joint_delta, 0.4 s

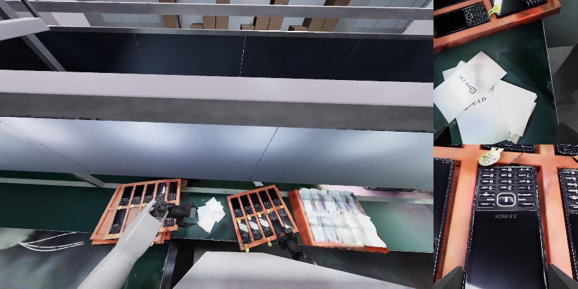R joints 41 -24 2 84 -11 9 7, 230 -358 43, 76 15 -63, 26 -96 8, 55. L joints -28 36 -8 -113 -17 0 69, 268 170 250, -3 -70 -72, -99 9 -4, 68. Torso joints -30. Base. Camera 162 60 1005, 62 0 -78, 2 -100 1

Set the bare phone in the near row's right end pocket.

R489501503493488506517515 L500500500500500500500502 B500500499
